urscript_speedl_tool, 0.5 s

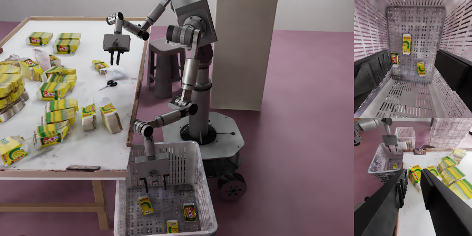R -339 873 1814, -4 57 -82, -100 0 5, 22. L -95 1190 1186, 9 99 -11, -99 8 -15, 72. Base. Camera 1178, 0 56 83, 100 0 0

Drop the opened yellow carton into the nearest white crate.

speedl(in_tool([0.000, 0.000, 0.000, 0.00, 0.00, 0.00]), a=5) # right
rq_move(181) # right
speedl(in_tool([0.005, 0.016, -0.060, 0.00, 0.07, -0.11]), a=5) # left
rq_move(0) # left
set_base([0.000, 0.000, -0.002])
